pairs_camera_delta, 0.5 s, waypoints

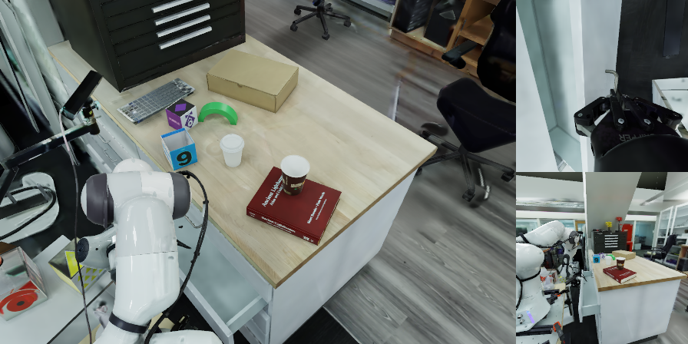R -364 337 1401, 40 34 85, -64 77 -1, 8. Camera 1017, 0 -66 -75

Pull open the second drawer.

position x=-29 y=+23 z=-19 rotation rx=-2.2 ry=+0.0 rz=+1.9 grip=-6
